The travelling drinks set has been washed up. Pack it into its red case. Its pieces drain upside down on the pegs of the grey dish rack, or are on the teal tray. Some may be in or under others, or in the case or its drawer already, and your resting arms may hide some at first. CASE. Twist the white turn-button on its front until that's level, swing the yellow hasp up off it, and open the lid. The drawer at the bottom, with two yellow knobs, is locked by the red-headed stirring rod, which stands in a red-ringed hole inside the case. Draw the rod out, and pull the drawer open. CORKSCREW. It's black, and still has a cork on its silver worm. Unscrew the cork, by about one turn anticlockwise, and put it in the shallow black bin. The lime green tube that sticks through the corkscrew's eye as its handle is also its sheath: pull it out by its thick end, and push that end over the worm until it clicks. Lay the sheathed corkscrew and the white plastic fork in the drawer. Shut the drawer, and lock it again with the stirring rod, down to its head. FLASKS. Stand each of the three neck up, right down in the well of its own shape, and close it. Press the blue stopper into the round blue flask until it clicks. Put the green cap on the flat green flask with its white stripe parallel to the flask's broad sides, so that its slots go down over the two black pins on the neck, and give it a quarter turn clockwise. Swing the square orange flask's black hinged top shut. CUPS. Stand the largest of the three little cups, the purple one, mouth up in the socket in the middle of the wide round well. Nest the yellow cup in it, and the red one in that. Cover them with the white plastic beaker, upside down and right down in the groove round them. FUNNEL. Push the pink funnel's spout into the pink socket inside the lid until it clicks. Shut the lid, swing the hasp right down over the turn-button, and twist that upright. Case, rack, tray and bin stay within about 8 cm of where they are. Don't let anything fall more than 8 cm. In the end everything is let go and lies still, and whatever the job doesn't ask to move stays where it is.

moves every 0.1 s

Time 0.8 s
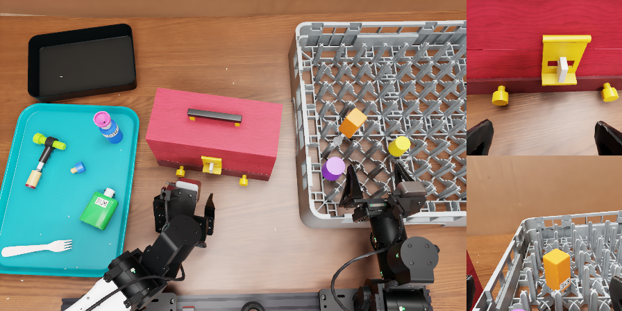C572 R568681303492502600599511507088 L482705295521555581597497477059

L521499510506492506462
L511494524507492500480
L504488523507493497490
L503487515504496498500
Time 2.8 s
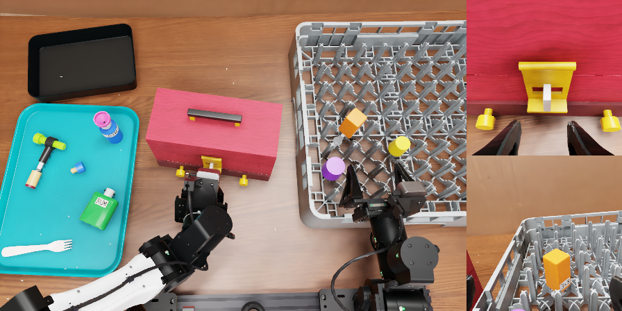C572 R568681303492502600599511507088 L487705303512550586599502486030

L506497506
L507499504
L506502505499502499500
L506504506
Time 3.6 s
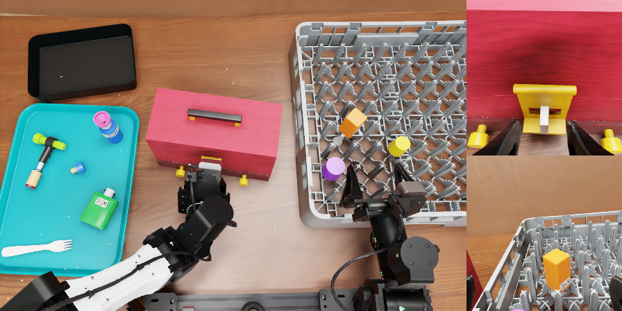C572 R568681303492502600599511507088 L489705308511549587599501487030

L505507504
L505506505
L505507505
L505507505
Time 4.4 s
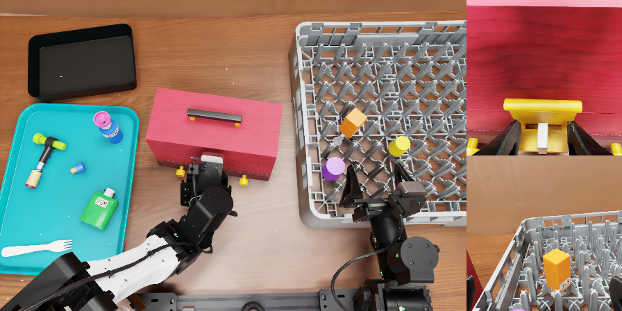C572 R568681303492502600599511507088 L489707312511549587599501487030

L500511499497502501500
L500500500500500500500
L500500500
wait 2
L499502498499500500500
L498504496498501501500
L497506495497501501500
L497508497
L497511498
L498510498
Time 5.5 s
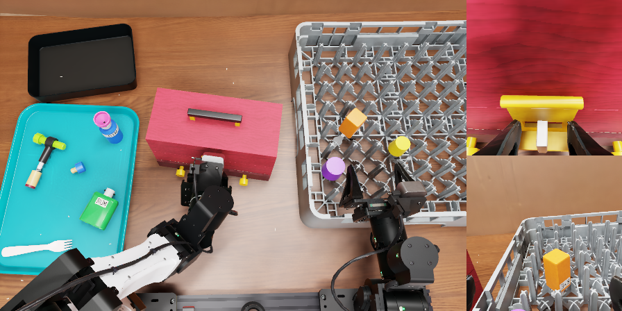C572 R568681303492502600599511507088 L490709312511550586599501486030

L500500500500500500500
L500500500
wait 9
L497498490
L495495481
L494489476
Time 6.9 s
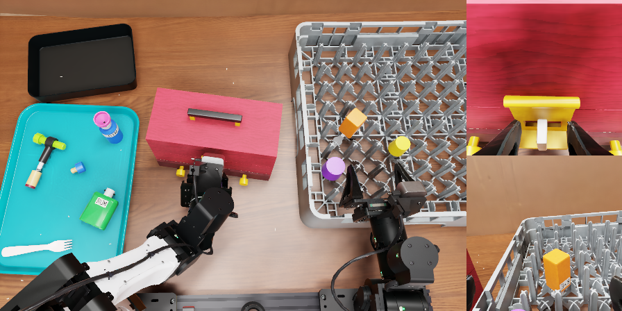C572 R568681303492502600599511507088 L489706310511548587599502486030

L494490473499500499500
L492498474497500500500
L491505475496500501500
L491510481495500502500
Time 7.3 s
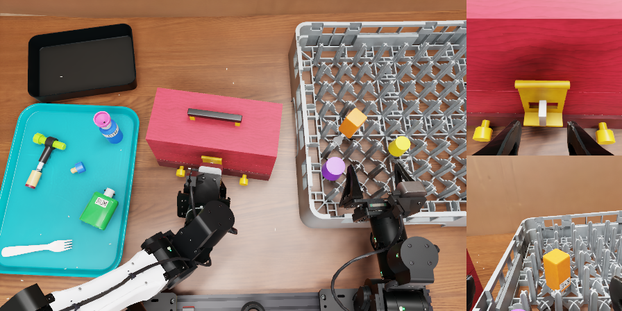C572 R568681303492502600599511507088 L489702304512548587599501486030

L493511486496500502500
L495511490497501501500
L496511491497501501500
L495511491497501502500
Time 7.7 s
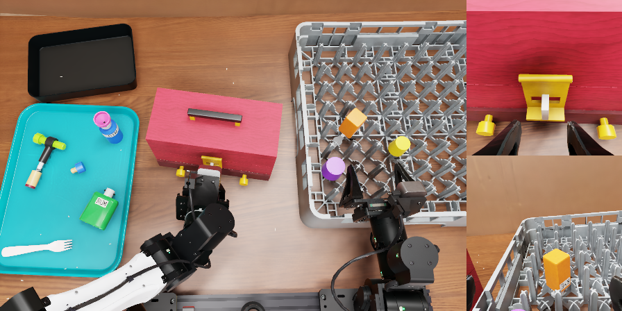C572 R568681303492502600599511507088 L488702303511549586599502487030

L496510491497501501500
L497509493497501501500
L498506496
L499503498
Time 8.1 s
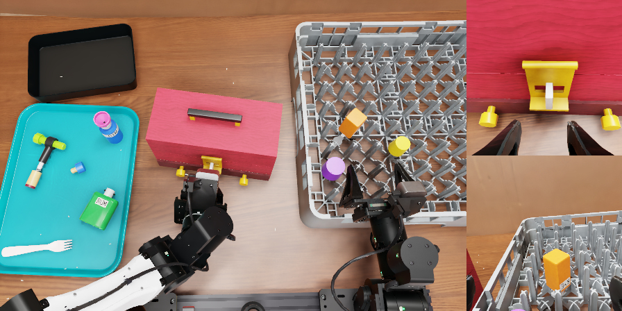C572 R568681303492502600599511507088 L487704302510551586599502487030

L500502498
L501501499
L501501499
hold
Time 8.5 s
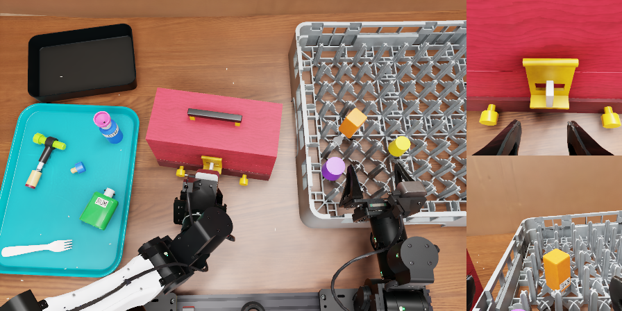C572 R568681303492502600599511507088 L487705301511551585599502486030

hold
hold
L501503501
L501506503499501502500
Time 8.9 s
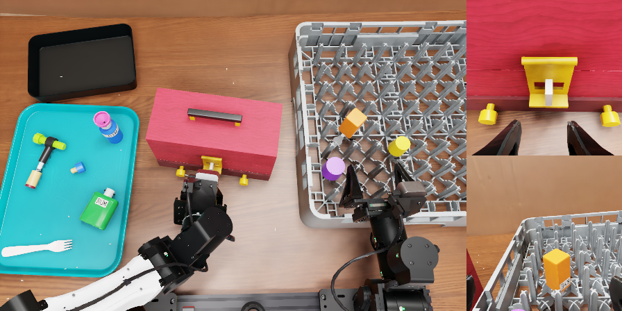C572 R568681303492502600599511507088 L487705301511552585599502486030

L502508504
L502509505499501503500
L501508504499501503500
L500507506499501503500
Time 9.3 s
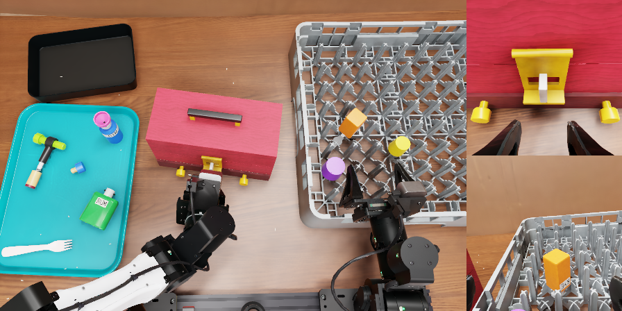C572 R568681303492502600599511507088 L488707302512553584599502484030

L500506508
L499506509
L500506509
L500505510
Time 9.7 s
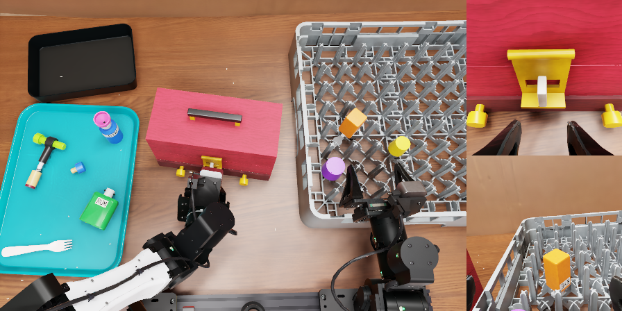C572 R568681303492502600599511507088 L488709303512554584599502484030

L500505509
L500504510
L500503511
L500502510
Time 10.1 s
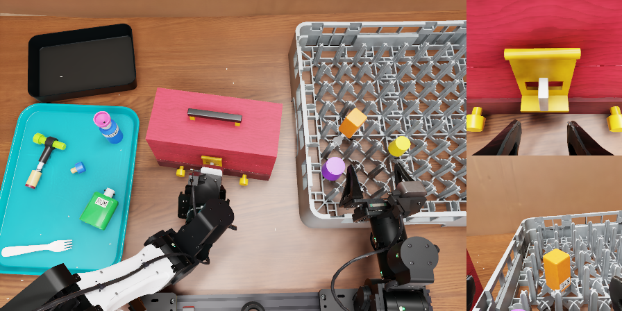C572 R568681303492502600599511507088 L488711305512554583599503484030

L501501510
L502500512502501501500
L503499513
L503499513
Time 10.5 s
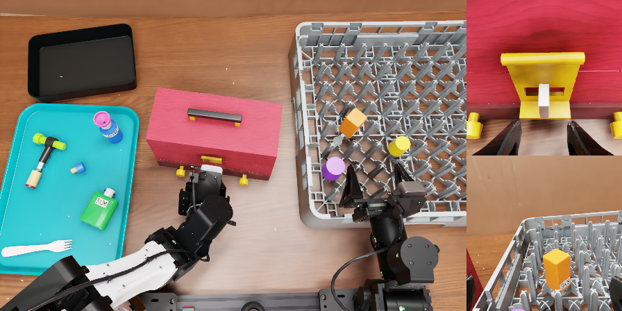C572 R568681303492502600599511507088 L488712307512554583599503484030

L504497513502501500500
L506494515
L507493515
L505494513503500499500
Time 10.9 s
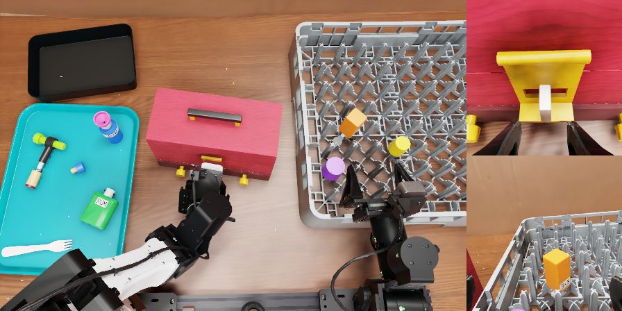C572 R568681303492502600599511507088 L488713308512554583599503483030

L505493512504499498500
L504494511503499499500
L502495509
L502494509
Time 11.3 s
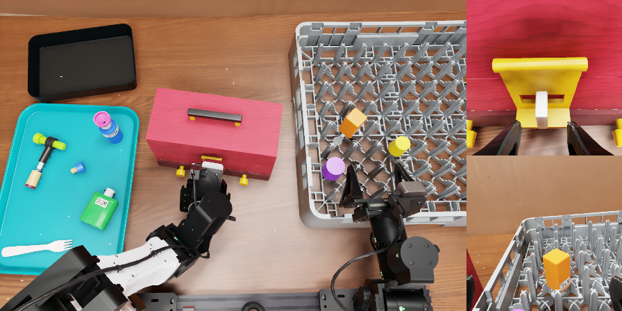C572 R568681303492502600599511507088 L489713309513553584599502483030

L502494509
L502494509
L503494508
L503494506
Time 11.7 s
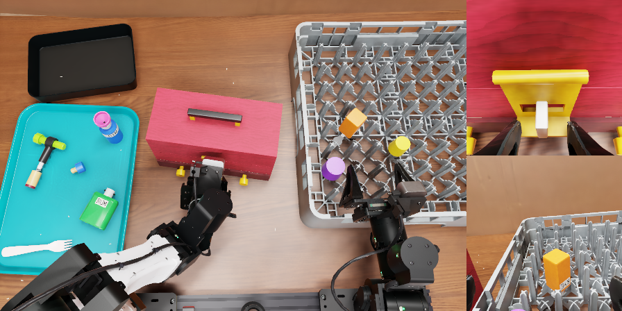C572 R568681303492502600599511507088 L489712310513552584599502484030

L501497503
L500499502
hold
L500500500500500500478
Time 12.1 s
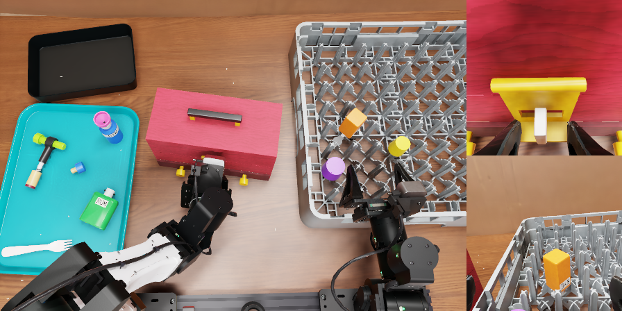C572 R568681303492502600599511507088 L490712311513552585599503484024

L500499500500500500478
L500499500500500499490
L502499500
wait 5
L502499499
L502499500
hold
hold
L502499500
L502499500501506509500
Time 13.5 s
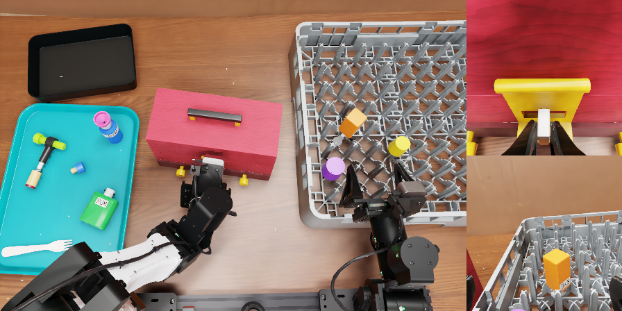C572 R568681303492502600599511507088 L489712311512552585599503484008

L502499500503511518500
L502499500504518529500
L502499500505522536500
L503499500505525540500
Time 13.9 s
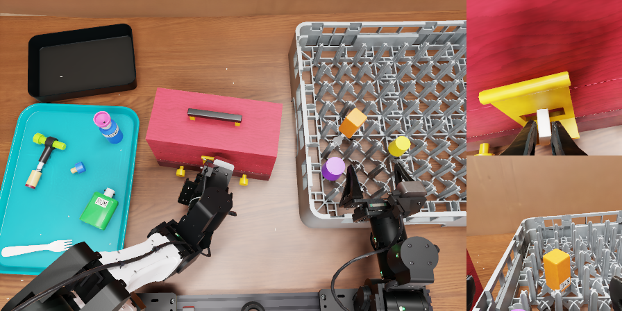C572 R568681303492502600599511507088 L489712311511552585591528471009

L503499500505526543500
L503499500506528544500
L504499500506528545500
L504500499505529545500
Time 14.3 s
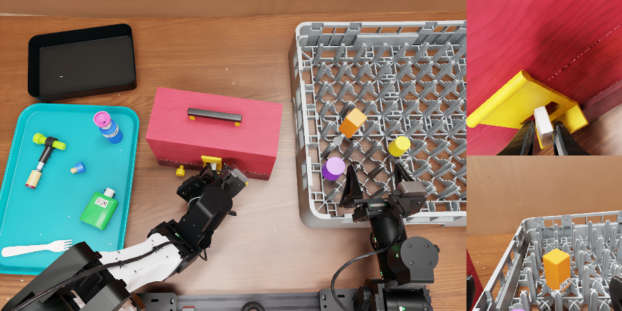C572 R568681303492502600599511507088 L488712311509551585563563455012

L505500499505529545506
L506500499504530545500
L506501498504530546500
L507501498503528541500
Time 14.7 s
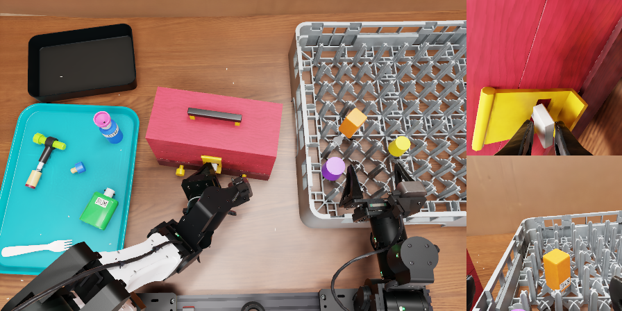C572 R568681303492502600599511507088 L488711312508550586519584449013

L507502498502526536500
L507502497501519525500
L508503497499514515500
L508503497498510507500
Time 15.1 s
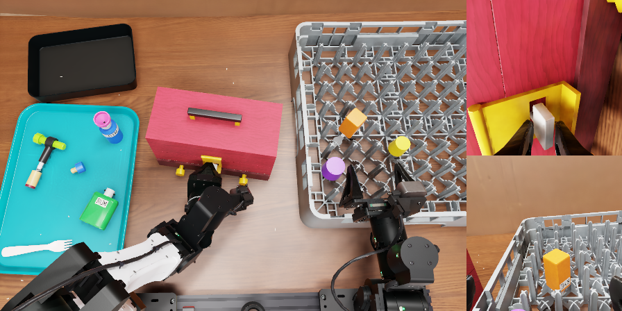C572 R568681303492502600599511507088 L487711312507550586492586450013

L508503497498507503500
L508503497498507502500
L508503497498507502500
L508503497498507502500
L508503497498507502500
L508503497498507502514
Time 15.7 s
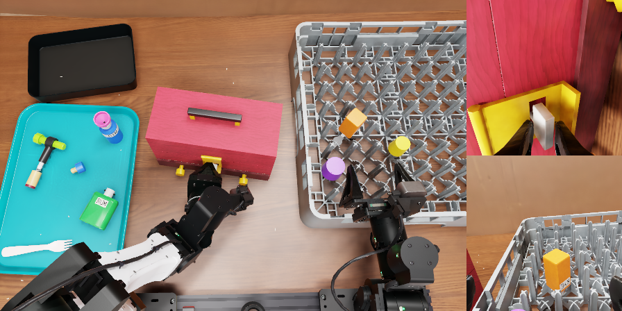C572 R568681303492502600599511507088 L487711312508550586490586450016

L508503497498507502511
L507503497498505501506
L505500499499503499500
L502500499
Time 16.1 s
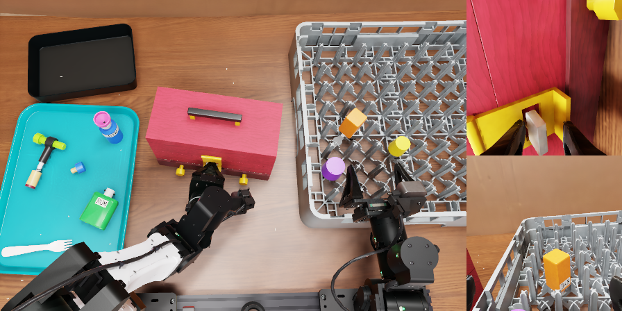C572 R568681303492502600599511507088 L489712311511552585485585450024

L502500499
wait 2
L500497489
L498493479499499498500
L495491474499498498500
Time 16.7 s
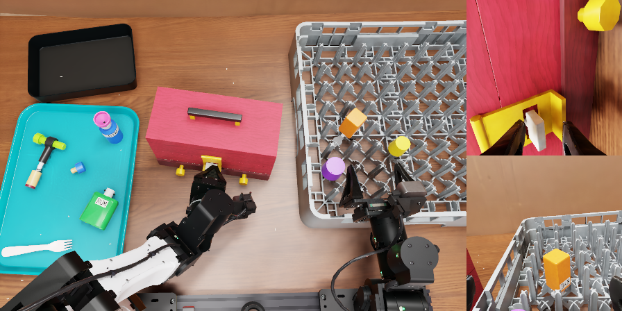C572 R568681303492502600599511507088 L491710308514553583484584449024

L491492473500497498500
L483496474501492488540
L476499474501487478540
L472503474499481465521
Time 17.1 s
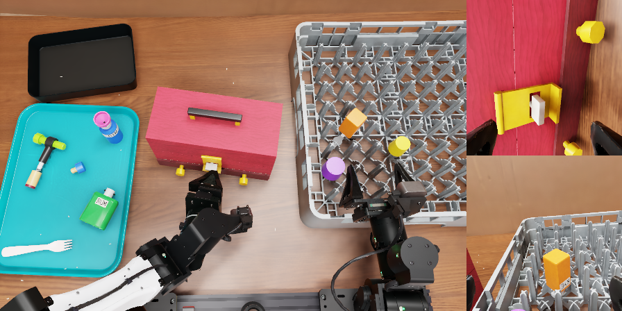C572 R568681303492502600599511507088 L490706300522550584500586449063

L473506475496478456500
L478510482492474451500
L482512489489472449500
L488514497485469450500
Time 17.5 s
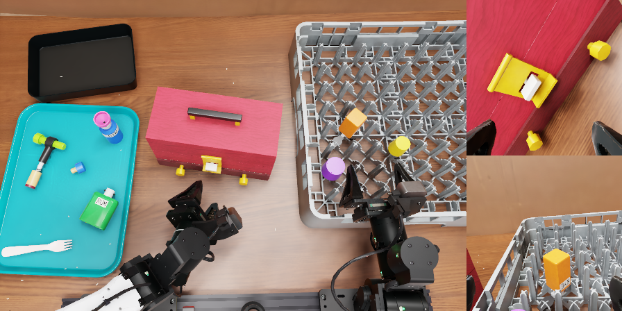C572 R568681303492502600599511507088 L487706295527544586550569448065

L491516502483468451500
L496516514482464451500
L500512525483460451500
L503508529487462457500
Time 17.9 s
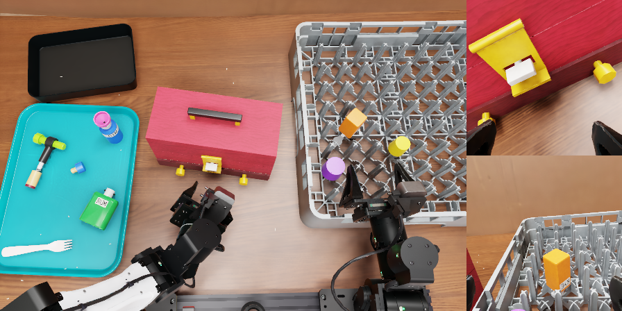C572 R568681303492502600599511507088 L489711299522550584587528460065

L502505529491466464500
L495505518494476477500
L491502510498484487500
L491500504500490494500
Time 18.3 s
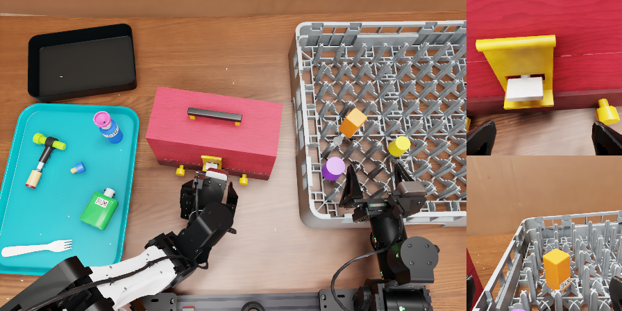C572 R568681303492502600599511507088 L491712304517552583597503478065

L491501503501492498500
L491500503501494500500
L491500503501494501500
L492499503502495502500
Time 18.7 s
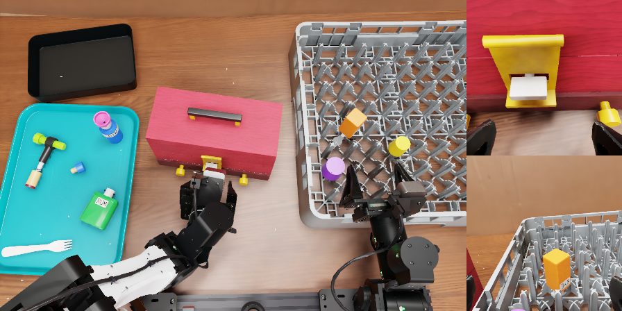C572 R568681303492502600599511507088 L490713304516552584598500480065

L493499502502496502500
L495500501501497502500
L497500501
hold
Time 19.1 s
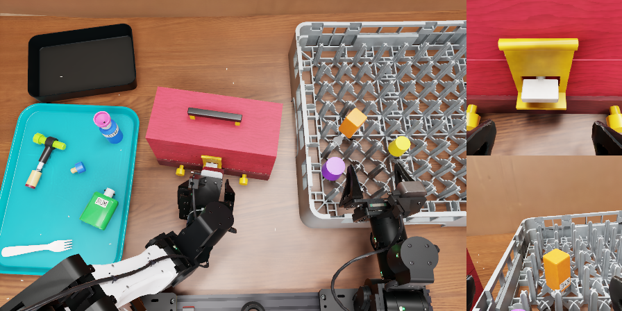C572 R568681303492502600599511507088 L489712305512551585599502484065

hold
hold
hold
L501501502
L501502505500502501500
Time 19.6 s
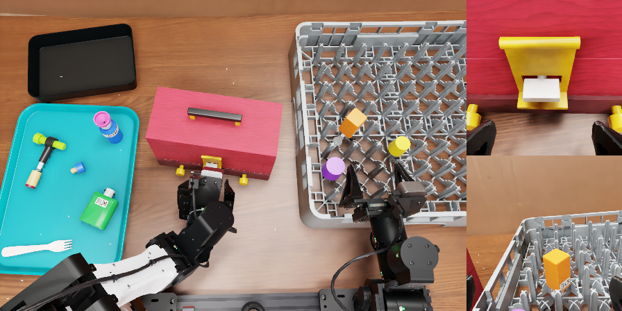C572 R568681303492502600599511507088 L488713305511551585599502485065

L501502506
L502503506500503502500
L503504506499504502500
L503504506499504501500
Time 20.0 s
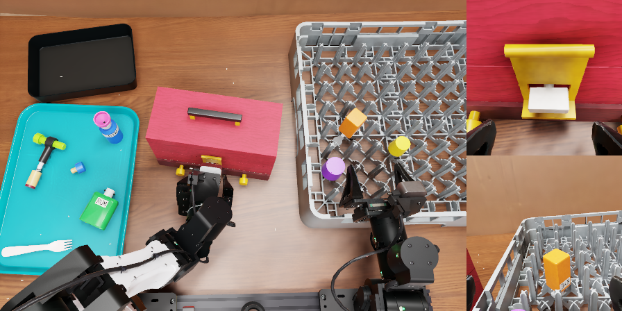C572 R568681303492502600599511507088 L488714308510551585599503486065

L504504506499504501500
L505504506499504501500
L505504505499504501500
L505504505500504501500
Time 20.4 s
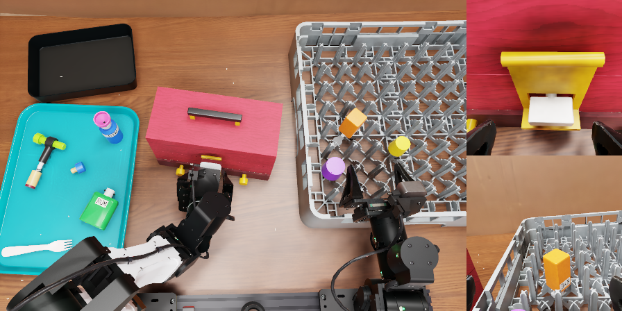C572 R568681303492502600599511507088 L488715310511551585599503486065

L505505505500504501500
L505505504499503501500
L505505505499503500500
L505504506499502499500
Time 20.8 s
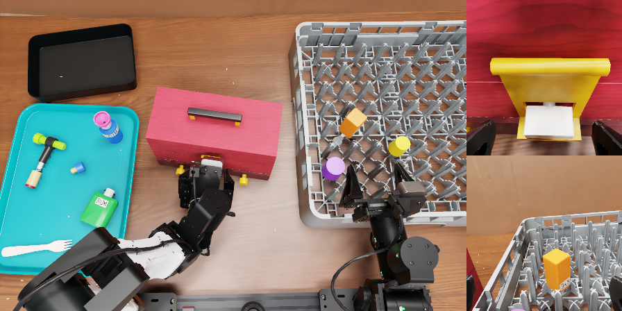C572 R568681303492502600599511507088 L488716312511551585599503486065

L504505505
L504504502499503499500
L504502500499503499500
L504502499499503500500
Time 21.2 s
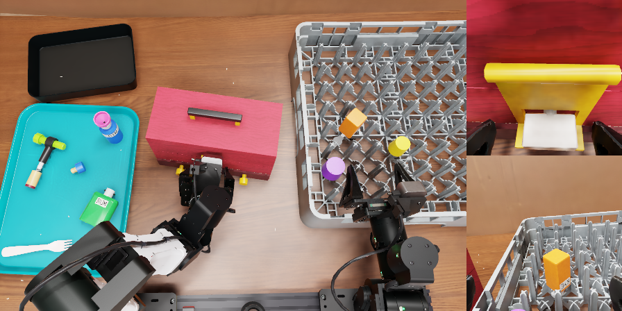C572 R568681303492502600599511507088 L488717313511551585599502486065

L504502499499503500500
L503501499
L503501499
hold
